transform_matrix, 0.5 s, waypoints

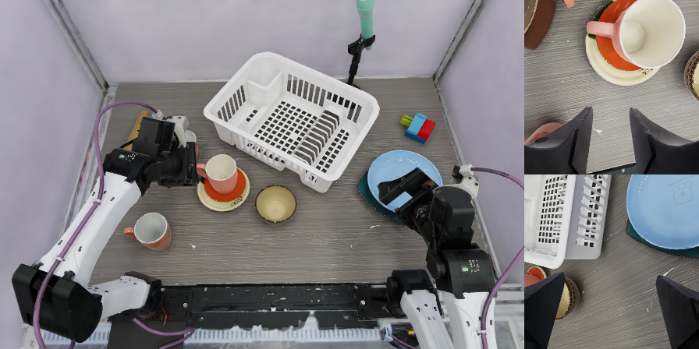R 191 -282 206, 87 -3 -49, -34 -75 -56, 89. L 269 202 174, 53 -20 -82, -11 -98 17, 37. Camera -166 8 944, 50 2 -87, -1 -100 -2
right matrix: 0.355 -0.343 0.870 0.191 -0.659 -0.751 -0.027 -0.282 0.663 -0.564 -0.493 0.206; gripper: 0.089
left matrix: 0.841 -0.110 0.530 0.269 0.000 -0.979 -0.203 0.202 0.541 0.170 -0.824 0.174; gripper: 0.037

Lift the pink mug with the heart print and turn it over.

left matrix: 0.773 -0.087 0.629 0.421 -0.126 -0.992 0.017 0.207 0.622 -0.093 -0.777 0.140; gripper: 0.032
